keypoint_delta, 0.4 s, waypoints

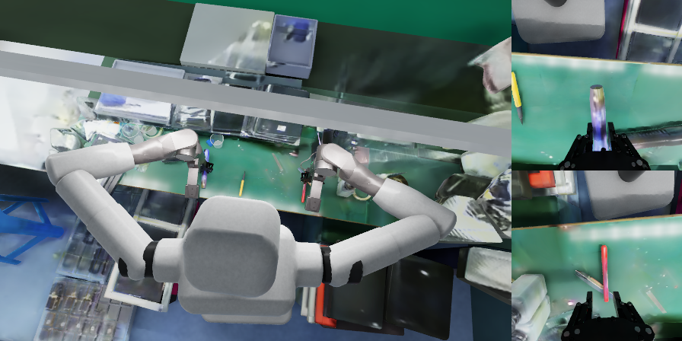R 213 1056 296, 0 100 1, -97 0 24, 32. L -204 1075 349, -1 100 0, -100 -1 6, 23. Camera 1139, 0 95 31, 100 0 0

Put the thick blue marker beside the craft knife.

R500500500496500501504500499 L534520497525501500479501498
